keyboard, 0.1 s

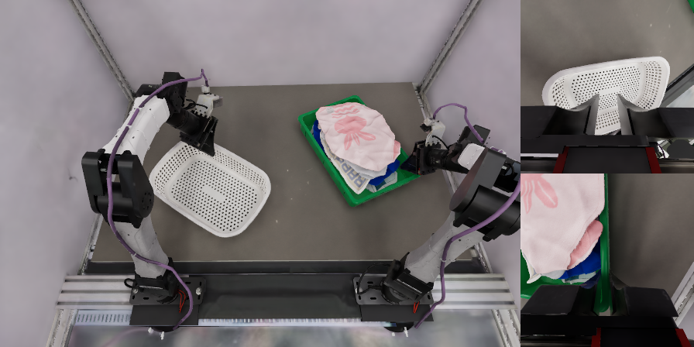R 439 819 485, -43 67 61, 90 26 35, 12. L -185 718 492, 46 87 16, 75 -30 -59, 37. Camera 860, -3 87 49, 100 4 0

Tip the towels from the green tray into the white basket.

R> a1 x12 L> d3 w1 x1
